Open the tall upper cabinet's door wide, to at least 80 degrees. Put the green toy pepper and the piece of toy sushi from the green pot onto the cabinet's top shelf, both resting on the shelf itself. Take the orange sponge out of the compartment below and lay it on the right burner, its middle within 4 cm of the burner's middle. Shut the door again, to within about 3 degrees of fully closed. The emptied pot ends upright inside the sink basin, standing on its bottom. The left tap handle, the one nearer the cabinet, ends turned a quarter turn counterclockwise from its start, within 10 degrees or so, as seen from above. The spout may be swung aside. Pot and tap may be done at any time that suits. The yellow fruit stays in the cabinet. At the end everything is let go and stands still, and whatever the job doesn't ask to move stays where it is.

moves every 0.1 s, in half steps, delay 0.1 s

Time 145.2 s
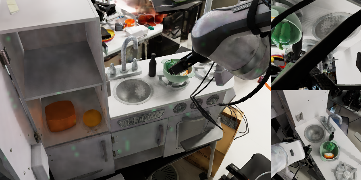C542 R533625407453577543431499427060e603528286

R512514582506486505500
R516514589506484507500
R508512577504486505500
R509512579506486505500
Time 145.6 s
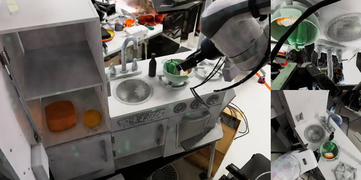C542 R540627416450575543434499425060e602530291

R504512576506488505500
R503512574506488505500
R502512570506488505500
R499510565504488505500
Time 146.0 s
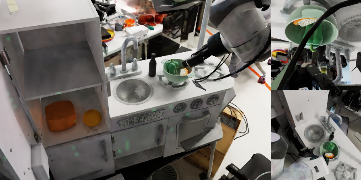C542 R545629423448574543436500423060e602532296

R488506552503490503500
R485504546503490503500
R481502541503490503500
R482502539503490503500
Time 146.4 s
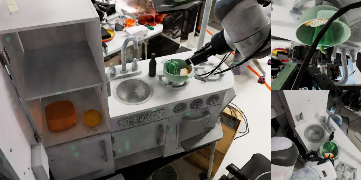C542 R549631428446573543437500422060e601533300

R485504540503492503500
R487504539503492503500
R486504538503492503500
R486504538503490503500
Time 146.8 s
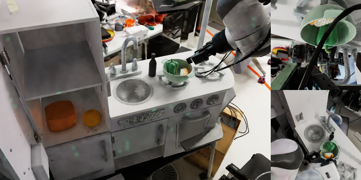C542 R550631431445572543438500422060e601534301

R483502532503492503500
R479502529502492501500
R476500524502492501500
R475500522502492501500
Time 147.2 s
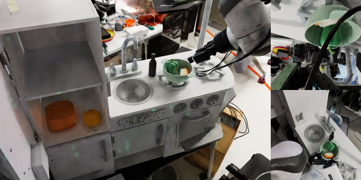C542 R551632432445571543438500421060e601535303

R475500520502492501500
R475500520501494502500
R479500519
R486502517
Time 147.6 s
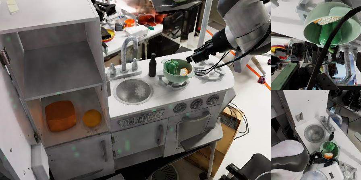C542 R549631433444571542440500420060e601536304

R493502511
R497500503
hold
R501496496
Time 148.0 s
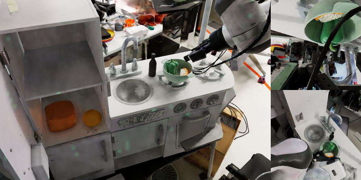C542 R548632435443571542441500419060e600537306

R500496494
R500496494
R501498496
R503498495
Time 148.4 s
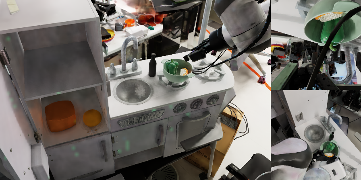C542 R548632436443571542441500419060e599537306

R503498495
R503498495
R500498494
R500498494
R500498494
R500498494
R500500494
R501500496
R501500496
hold
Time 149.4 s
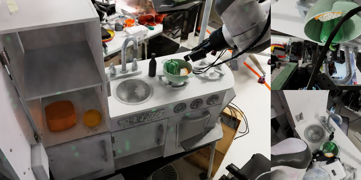C542 R548632435443571542441500419060e600537305

hold
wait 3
R493512504
R486524508
R472548519
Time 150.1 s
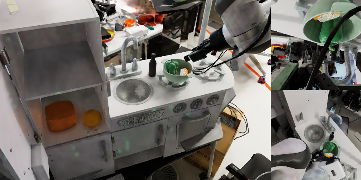C542 R548632434443571542441499420060e600537305

R460568528
R466564533
R468564545505500496500
R470556553507500496500
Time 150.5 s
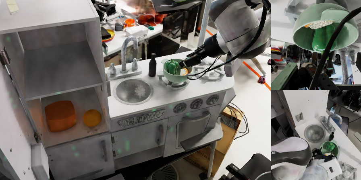C542 R543638433442571539441496419060e598539308

R474546552509500495500
R476540551509500495500
R478536551507500496500
R481532547507500496500
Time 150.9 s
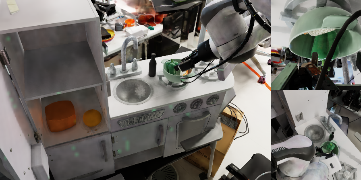C542 R540644436442571539441497419060e595542312

R483530547508502498500
R485528542508502498500
R485526540508502498500
R487526539507500496500
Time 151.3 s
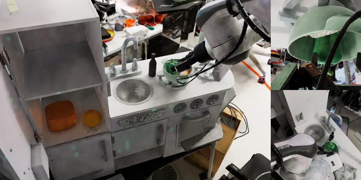C542 R537646438442571539441497419060e593545315

R489526539507500496500
R492522536507502496500
R493518533507502496500
R495516531507502496500
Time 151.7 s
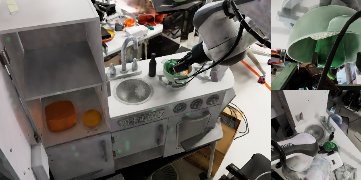C542 R536648440442571539441497419060e592546316

R496514528505500496500
R498512528505500496500
R497514526505500496500
R499514523505500496500
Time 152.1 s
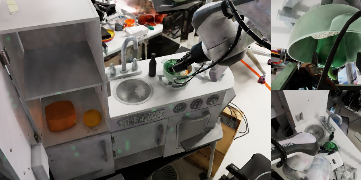C542 R536648441442571540441498419060e592547317

R499512517
R499506511
R500500506
R502496501
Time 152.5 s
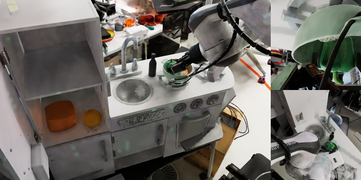C542 R535651443443571541441500419060e591549319

R503494497
R503496497
R503496495
R500496494
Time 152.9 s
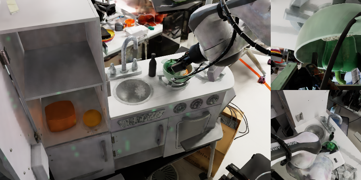C542 R536650444443571542441500419060e591549319

R500496494
R500496494
R500496494
R500496494
R500496494
R500498494
R502498493
R502500493
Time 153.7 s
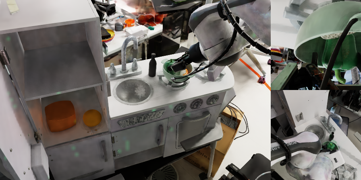C542 R535650444443571542441500419060e591549319

R502502493
R501502496
hold
hold
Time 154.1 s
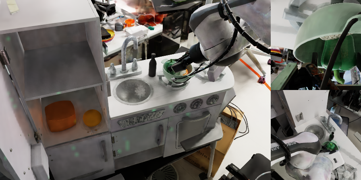C542 R536650443443571542441500419060e591549319

hold
hold
R500500500500500500460
R500500500500500500460
R500500500500500500460
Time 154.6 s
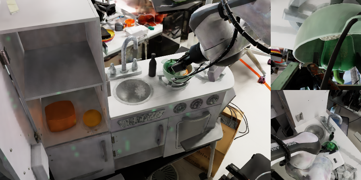C542 R536650443443571542441500419051e591549319

R500500500500500500460
R500500500500500500460
R500500500500500500460
R500500500500500500460
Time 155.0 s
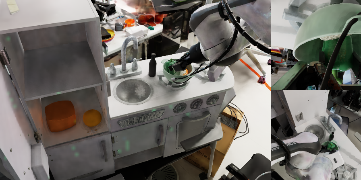C542 R536650443443571542441500419042e591549319

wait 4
R501480498
R503460497498502499490
R498426486497506497490
R492400473494508495490
R466394441492508494490
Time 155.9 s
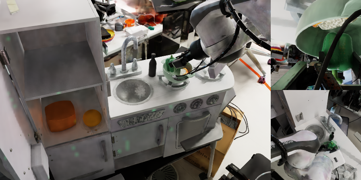C542 R535644443443571542440500420042e592546316

R444400417491510492490
R439424408491510492490
R444444410493510492490
R453458420495510491490
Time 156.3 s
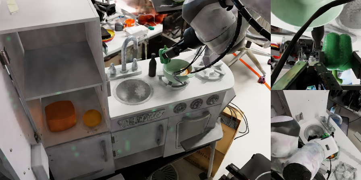C542 R526629433445573541439499421041e592539306

R475474445496510493490
R476478449498510492490
R474476447498510492490
R463472440498510492490
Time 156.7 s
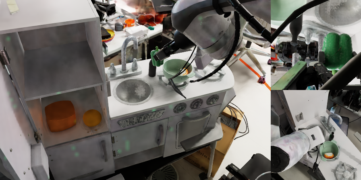C542 R518624423448575541437499422041e592535298

R469476451498510494490
R465474446498510494490
R464474444498510494490
R459472439498510494490
